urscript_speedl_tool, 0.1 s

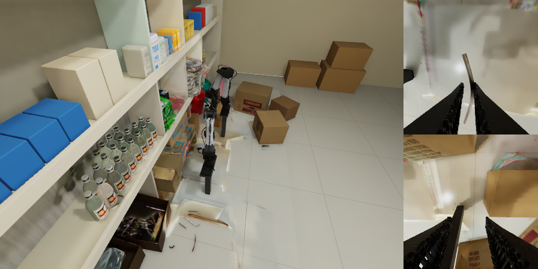R 124 1111 1718, 0 100 0, 26 0 97, 60. L 41 1238 1203, -15 99 -9, 15 11 98, 20. Camera 1370, 0 64 77, 100 0 0

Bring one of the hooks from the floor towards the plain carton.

speedl(in_tool([0.000, 0.000, 0.000, 0.00, 0.00, 0.00]), a=5) # right
rq_move(94) # right
speedl(in_tool([-0.096, 0.126, 0.215, -0.07, 0.02, 0.22]), a=5) # left
rq_move(255) # left
